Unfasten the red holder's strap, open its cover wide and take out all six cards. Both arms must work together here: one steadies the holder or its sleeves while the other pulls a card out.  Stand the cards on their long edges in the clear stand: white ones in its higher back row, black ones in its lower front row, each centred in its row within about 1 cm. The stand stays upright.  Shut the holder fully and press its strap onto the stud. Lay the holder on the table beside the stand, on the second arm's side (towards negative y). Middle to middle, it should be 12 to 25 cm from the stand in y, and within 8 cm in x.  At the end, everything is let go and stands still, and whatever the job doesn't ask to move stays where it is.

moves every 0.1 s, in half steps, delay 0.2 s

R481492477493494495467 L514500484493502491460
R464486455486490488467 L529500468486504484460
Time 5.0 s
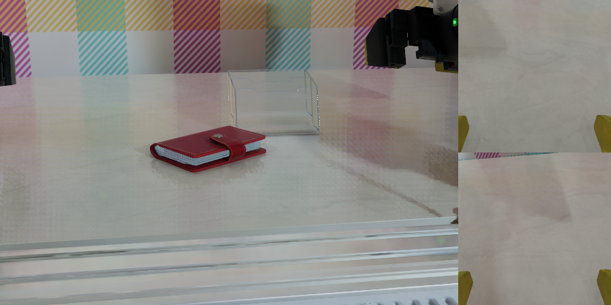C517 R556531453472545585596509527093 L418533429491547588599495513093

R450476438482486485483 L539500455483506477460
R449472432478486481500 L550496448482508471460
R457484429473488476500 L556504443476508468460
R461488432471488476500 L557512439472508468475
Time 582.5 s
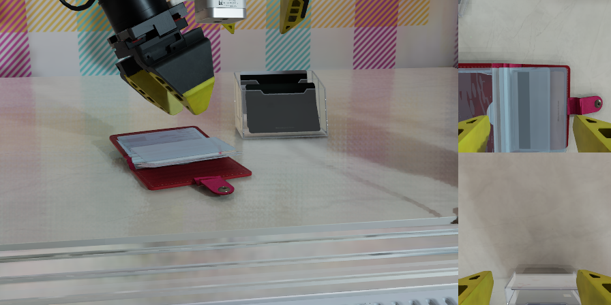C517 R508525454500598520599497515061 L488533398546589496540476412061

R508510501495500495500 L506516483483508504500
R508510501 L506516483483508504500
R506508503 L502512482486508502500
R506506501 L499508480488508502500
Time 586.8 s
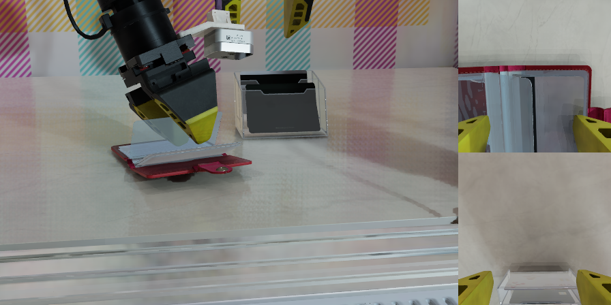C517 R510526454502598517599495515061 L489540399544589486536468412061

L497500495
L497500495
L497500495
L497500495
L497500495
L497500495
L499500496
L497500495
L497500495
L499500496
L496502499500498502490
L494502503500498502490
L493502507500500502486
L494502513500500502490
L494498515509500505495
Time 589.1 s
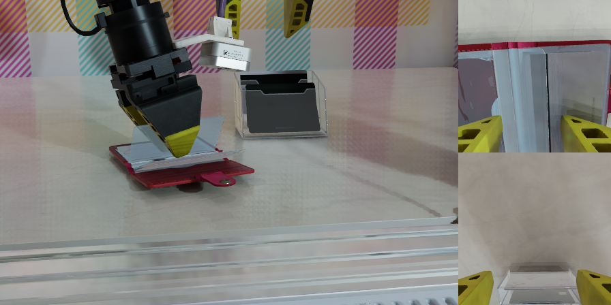C517 R510526454502598517599495515061 L484541395528596496536486408041

L512446590557494500500
L510450590553496499500
L512450590551496497500
L511456592545498494500
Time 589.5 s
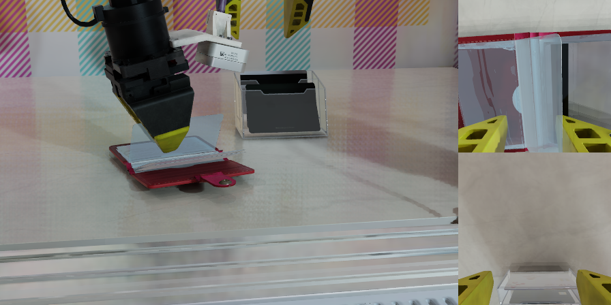C517 R510526454502598517599495515061 L482540398521597509537500407035

L509460594540498491500
L509466596532498488500
L507476596524498485500
L509484592520498485500
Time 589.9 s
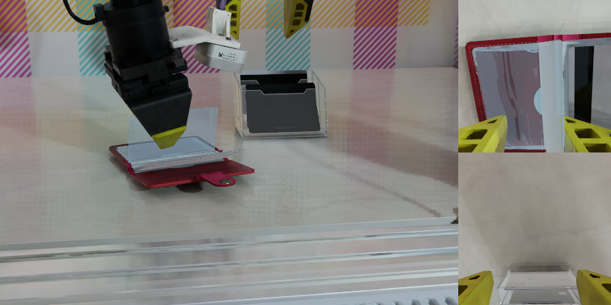C517 R510526454502598517599495515061 L481540402519597514536507407035

L518490589516500484500
L527484583519500482500
L525486578522500485500
L527472568522500487500
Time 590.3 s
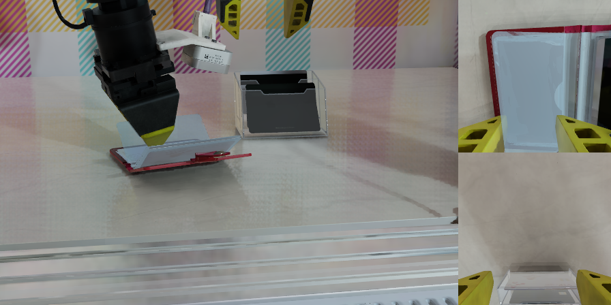C517 R510526454502598517599495515061 L478542406521597512538503407035

L529462565522500487500
L533444553518500486500
L539428540514498484500
L537434538514498484500
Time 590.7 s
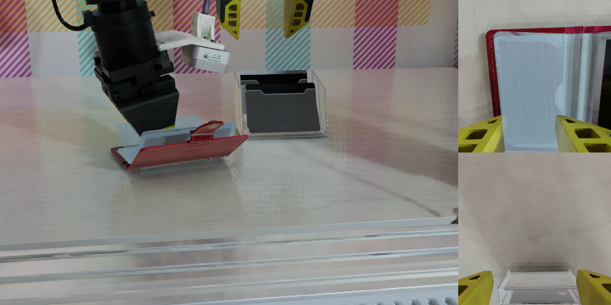C517 R510526454502598517599495515061 L479541407522597512537503407035

L529444536514498486500
L529448540516498486500
L530446545518498484500
L532446547520498485500
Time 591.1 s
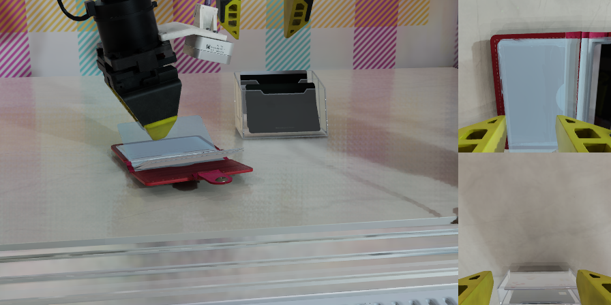C517 R510526454502598517599495515061 L479539406522597509537501407035

L532448547520498485500
L528454542518498486500
L520466531516498488500
L511480520509498491500
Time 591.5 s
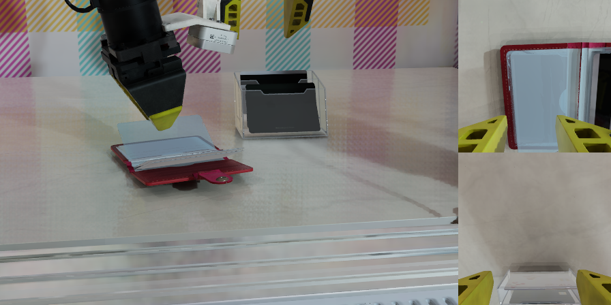C517 R510526454502598517599495515061 L481536409525596513537503407035

L508490513507498495500
L505498511
L503500508
L501500506
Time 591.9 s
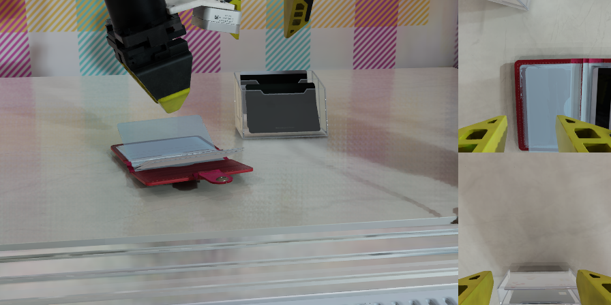C517 R510526454502598517599495515061 L482533411528595516538505408035

hold
hold
hold
hold
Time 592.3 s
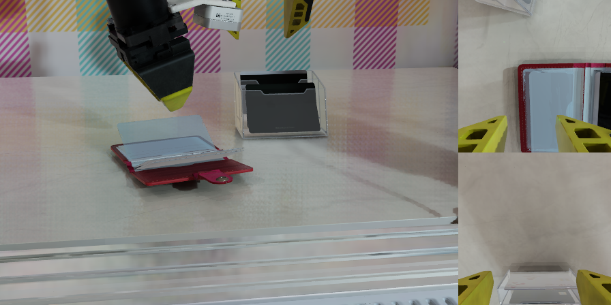C517 R510526454502598517599495515061 L483533411528594517538506408035

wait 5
R478498485498490500500 L506500471507500495479
R458498470496480499500 L514498441514500490479
R456498470496480499500 L513500435516502488489
R444504456492474497500 L518496430520502487500
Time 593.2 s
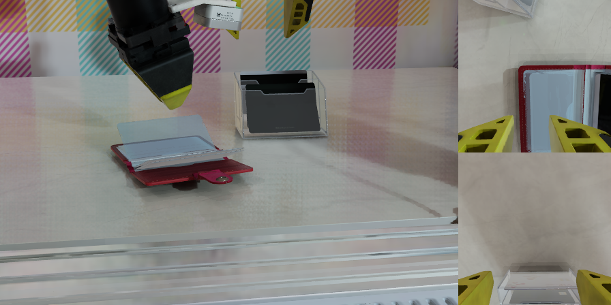C517 R509526454502598518599496515061 L483533410530594519538506408020

R441510447489470494500 L519496438525498483500
R454510453489474494500 L514502445520496487500
R449510446487470492500 L517502454522496487500
R446508442487468492500 L519504468526496487500
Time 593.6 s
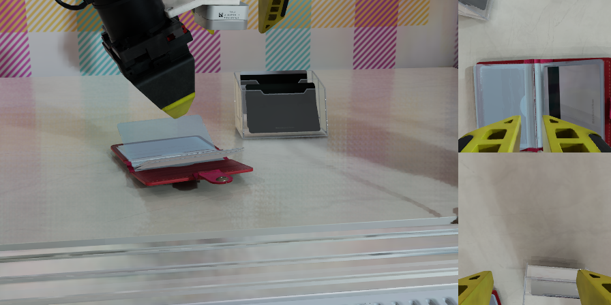C517 R500524450499598518596497526061 L486532396538589524535510407015

R443516429487474492500 L515510466526496489500
R450528412483482490500 L514508470526496489500
R460534408483490490500 L513502480524494489500
R462538410483496490500 L510504487519494491500
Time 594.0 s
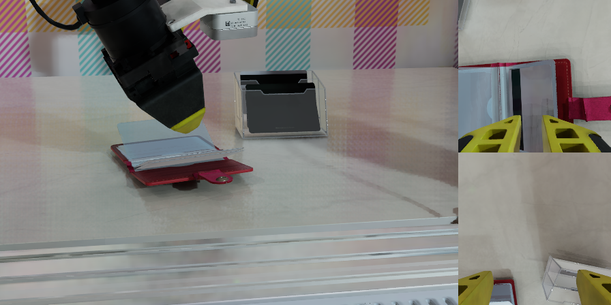C517 R489525441497599514591497540061 L489534386544584532534517408015

R464542412483502490500 L507510493515494494500
R466544412484504488500 L503514496510492497500
R482554413486504488500 L498512500508494499500
R496556417490506488500 L494512501506494501500
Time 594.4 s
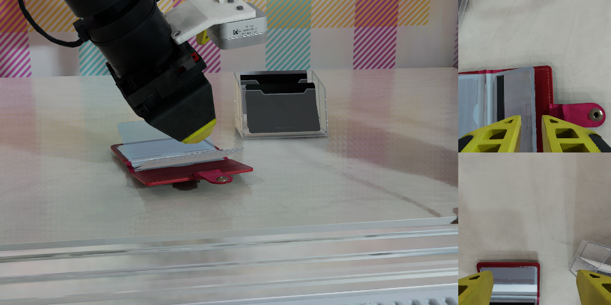C517 R481527430498599510590498544061 L492534383548580537535521409015

R505544438493506493500 L490514503506494503500
R496512457501506504500 L488516500503496505500
R486486470507506511500 L488516500503496505500
R486478470506506513500 L488516500503496505500
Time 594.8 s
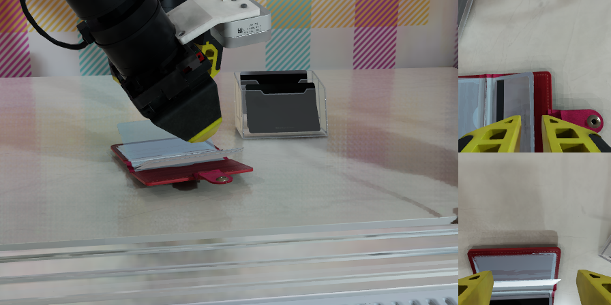C517 R482539418508600502589492545061 L493534383548579538536522409015

R484478469507504511500 L490514499
R488480472505504511500 L494508499
R491484479505502509500 L498504502
R494486483505502509500
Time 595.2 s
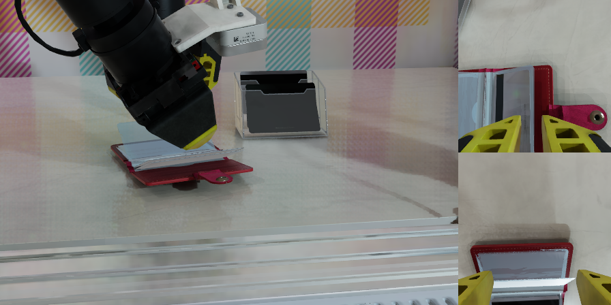C517 R481541414506600503590493543061 L491535383547579540537523410015

R496486487505502509500
R496486485505502507500 L498504500
R498486484503502506500 L498504498
R496482485503502506500 L498504498
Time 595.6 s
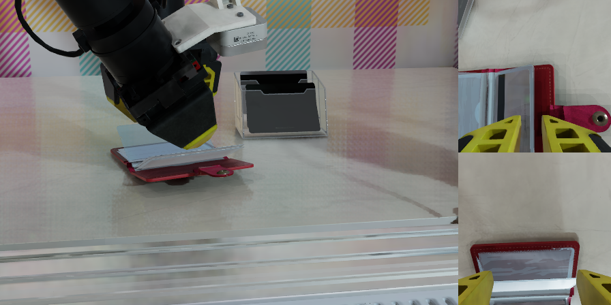C517 R482544413506600504590493543061 L491535383547579541538524411015

R496476487503502506500 L498504498
R493472491505502509500 L498504498
R495470491503502506500 L498504498
R495470489503502506500
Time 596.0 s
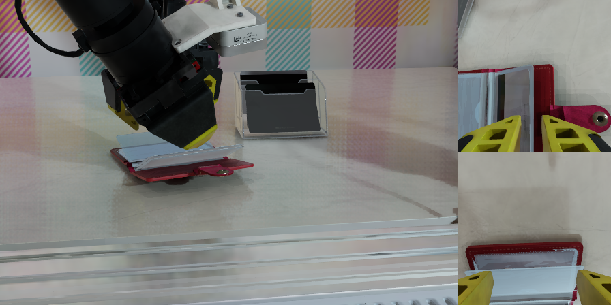C517 R482545413506600504590493543061 L491535383546579541538524411015

R495470489503500506500
R497474490503500505500
R499484494
hold
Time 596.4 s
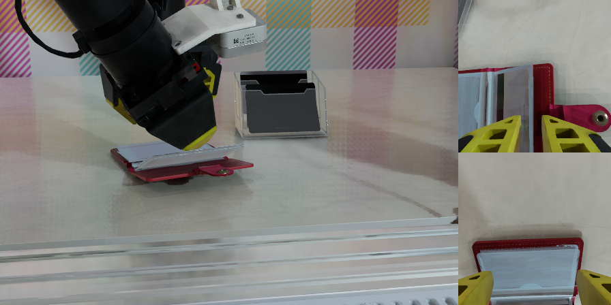C517 R481542412503600505590495542061 L491535383546579541538524410015

R504508501
R504508501
R502506500
R502506500
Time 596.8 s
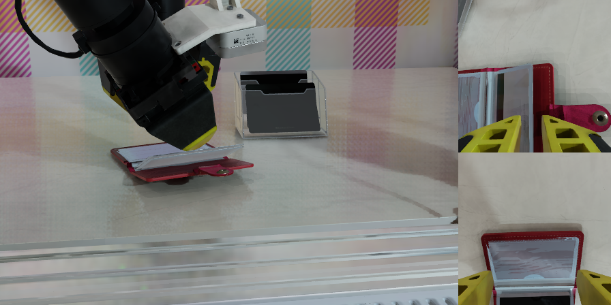C517 R481541411502600506591496542061 L491535383546579541538524410015

R502506500
R502506500
R502506500
R500504500
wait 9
L500502500495502495500
L500504500490502488500
L500504502486502484500
L503500505485502478500
L513492506486504474500
L519488507486506470500
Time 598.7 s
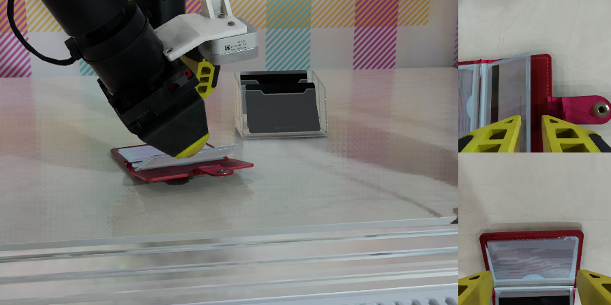C517 R481541411503600505591495542061 L489538383548580536539517409015

L521488507491506475500
L519492507497506481500
L520490505500506486500
L517488506502504488500
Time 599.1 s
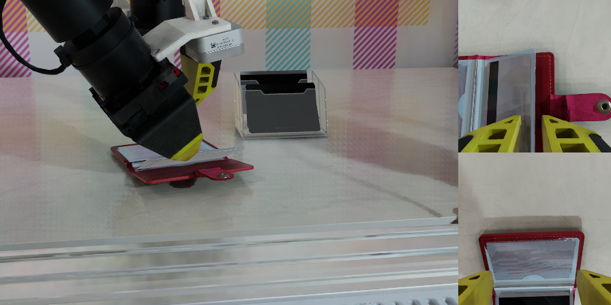C517 R481541411503600505591495542061 L489539383554579530539508408015

L515484508504502488500
L513486510503502490500
L511486510503502490500
L513486510503502490500
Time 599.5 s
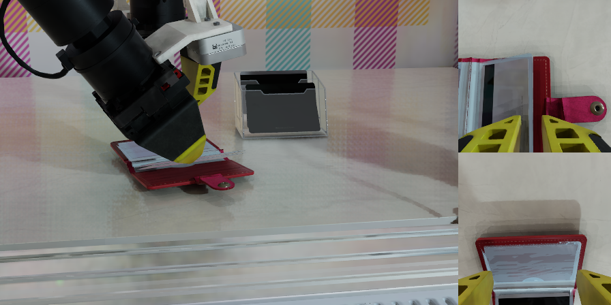C517 R481542411503600505591495542061 L489539383555578529538507408015

L511488508503502492500
L507490505503502494500
L504494503
L502496502
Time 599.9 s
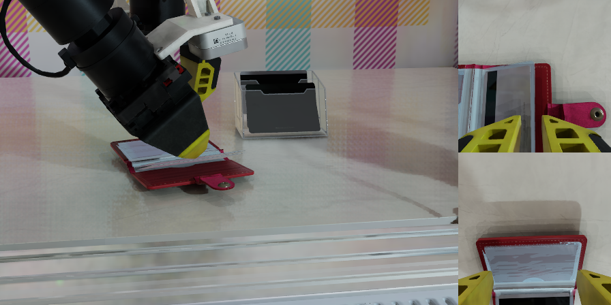C517 R481541411503600505591495542061 L491538384558576530538507408015

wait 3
L500502500
L500506502
L498506502
L498510502
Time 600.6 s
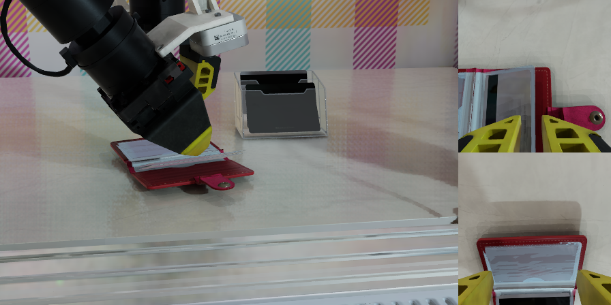C517 R481541411503600505591495542061 L491538384559575530538507408015

L498510500
L498508500
L498506500
L498506500
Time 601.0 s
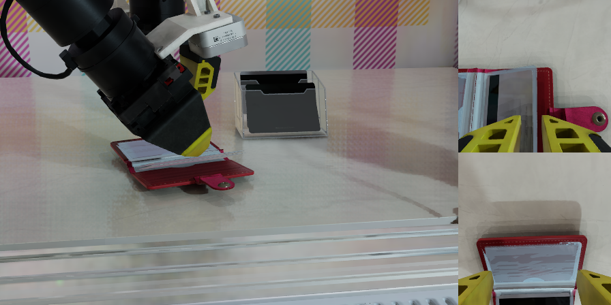C517 R481541411503600505591495542061 L491538384559575530539507408015

L500506498
L498506498
L498504498
hold
hold
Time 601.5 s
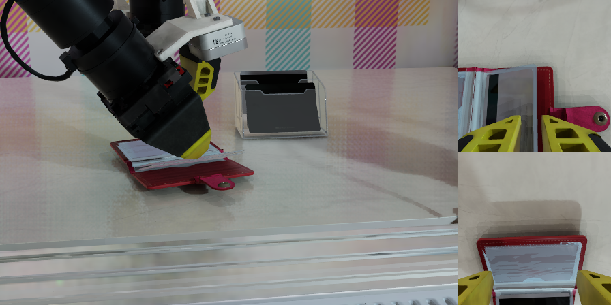C517 R481541411503600505591495542061 L491539384558575530538507408015

hold
L500502502
hold
L499502504
L499500506
L499498508
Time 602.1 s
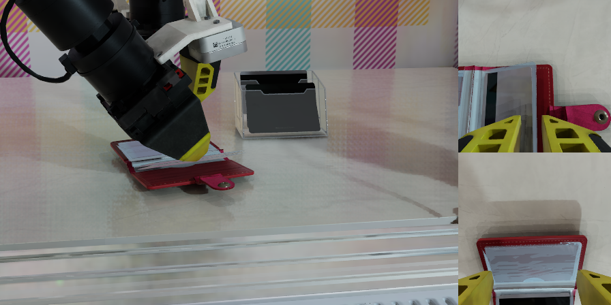C517 R481541411503600505591495542061 L491539384558576530538507408015

L499498508
L499496508
L499494508
L499490510
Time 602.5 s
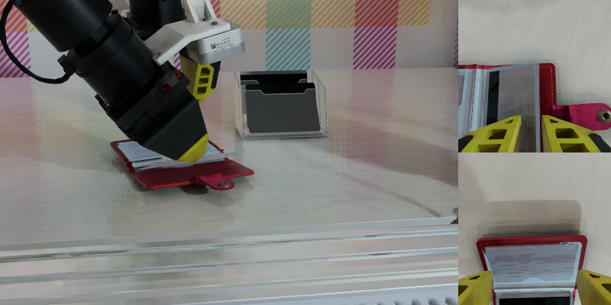C517 R481541411503600505591495542061 L490539385558576529538507408015

L498486512
L498482512
L498478514
L498474516
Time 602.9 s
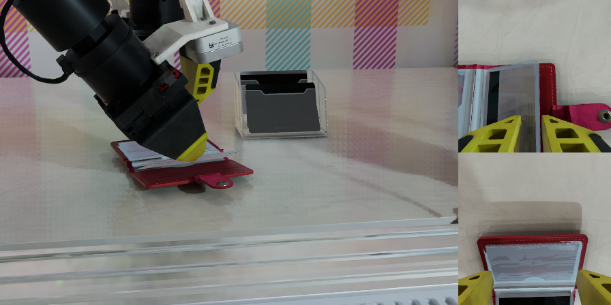C517 R481541411503600505591495542061 L490539385559576529538506408015

L498468518
L499464518
L499462518
L500466516
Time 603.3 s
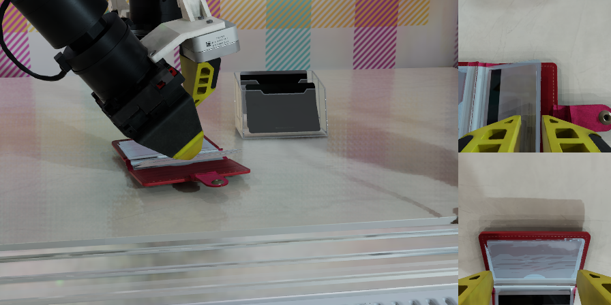C517 R481541411503600505591495542061 L489539386558576528538506408015

L502468514
L502470512
L505470511
L505470511
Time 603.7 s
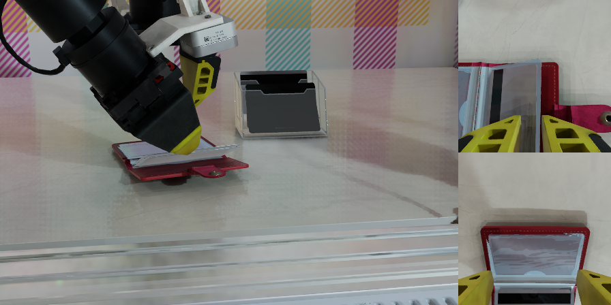C517 R481541411503600505591495542061 L489538387558577528537506407015

L505470511
L503474510
L501484506
hold
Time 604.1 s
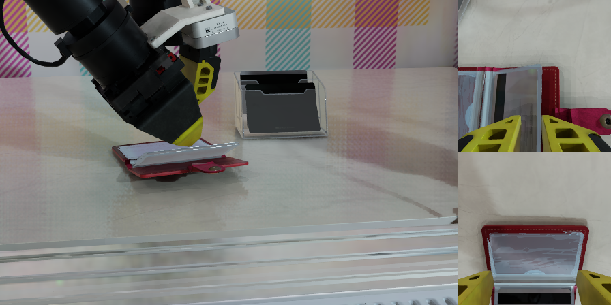C517 R481541411503600505591495542061 L489535388559575529538506408015

hold
hold
hold
hold
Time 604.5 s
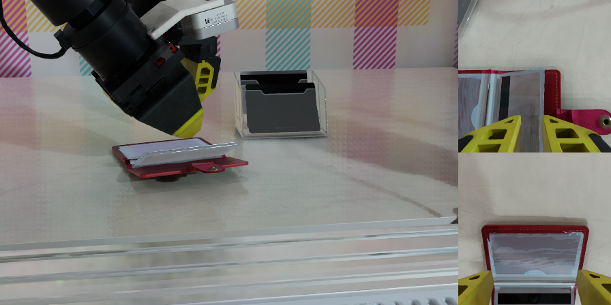C517 R481541411503600505591495542061 L489535388558576529538506408015

hold
R502512514500506500500 L505500497502504500500
R503520525500510500500 L509500493502508500500
R502522527500510500500 L509500493500508500500
R501524522500508502500 L509504493500506500500
R499524520501508504500 L508508489
R496518516501506504500 L506510489
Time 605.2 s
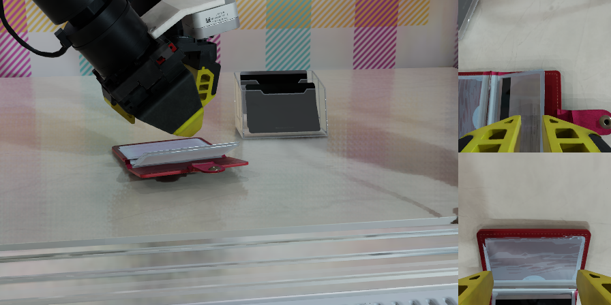C517 R481544412504600504591494542061 L489534388559575529537507407015

R498524512502506502500 L506510489
R505530509 L505510491
R505532509 L505510491
R507534507 L505510491
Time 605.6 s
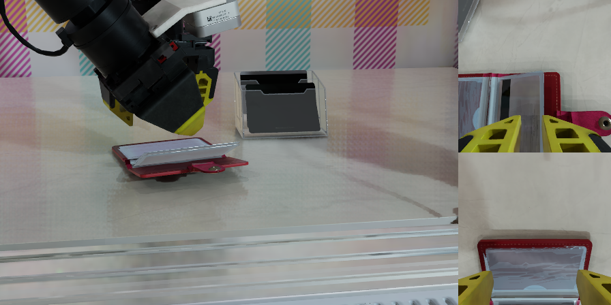C517 R480545414502600506591496541061 L489534388559575529536507407015

R509534505 L503510490
R509534505 L503510494
R509532505 L501510496
R509528505 L501510496
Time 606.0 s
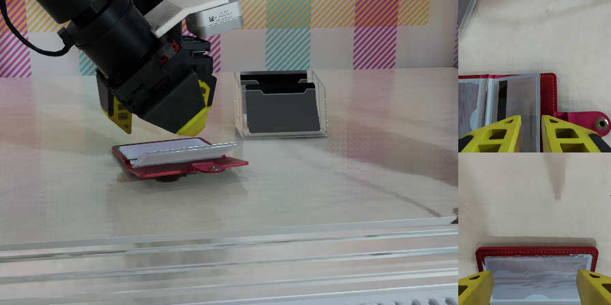C517 R480547414502600506591496541061 L490534387559575529535507407015

R509524505 L499508496
R509520505 L499506496
R509518505 L499506496
R509518505 L499506496
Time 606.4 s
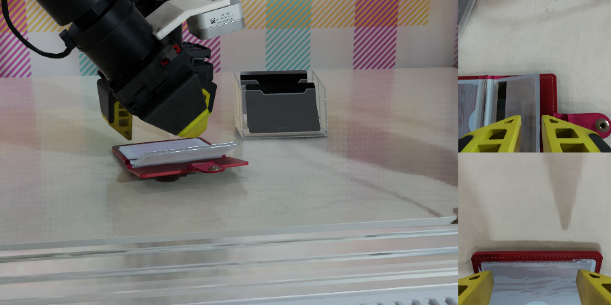C517 R480549414502600506591496541061 L490535388559575529535508407015

R509518505 L499504496
R509516505
R507510505
R504504503
